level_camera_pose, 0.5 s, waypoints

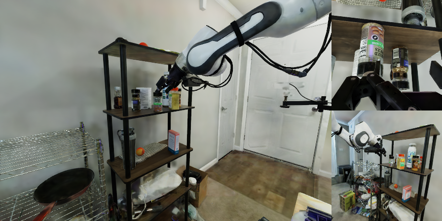R -21 28 696, -56 68 47, -63 2 -78, 73. Camera 149, 0 17 98, 100 -1 0
R495507424444568547437502422073

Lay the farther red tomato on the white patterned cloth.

R500451426441558556431500427072
